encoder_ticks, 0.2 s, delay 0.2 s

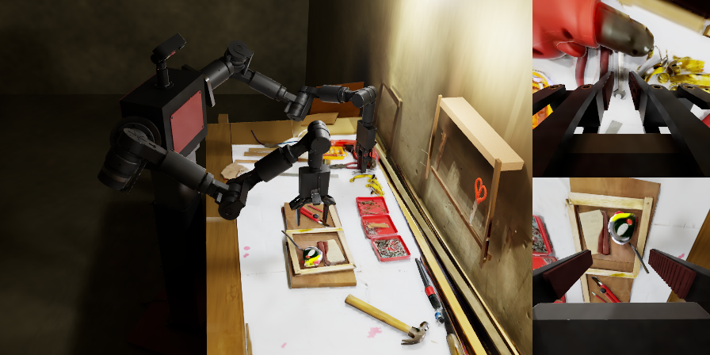R joints -27 87 101 -69 9 127 81, 544 -152 156, 0 0 -100, -86 -52 0, 85. L joints 27 69 -78 -49 -38 105 -65, 611 446 23, 0 0 -100, 67 -74 0, 24. Camera 862 -1473 1265, -28 78 -56, 94 34 0
1741,3039,3198,1263,2153,3490,2965,85,2360,2834,1162,1486,1616,3239,1304,24

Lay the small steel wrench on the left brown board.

1741,3039,3198,1263,2153,3490,2965,86,2365,2834,1162,1485,1616,3232,1309,25
